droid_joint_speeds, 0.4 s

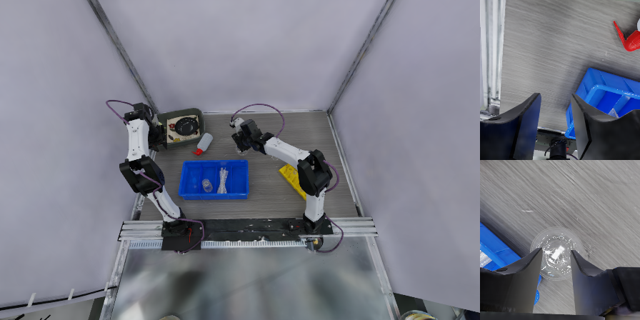R joints 39 110 86 -18 1 -4, 406 16 140, 59 46 -67, 66 -75 6, 35. L joints 17 108 107 -73 0 0, 363 418 188, 25 8 -96, 29 -96 -1, 37. Camera -165 6 966, 50 2 -87, -1 -100 -3

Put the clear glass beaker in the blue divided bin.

[0.26, 0.15, 0.41, -0.18, 0.10, 0.00, 1.00, 0.00, 0.00, 0.00, 0.00, 0.00, 0.00, 0.57]
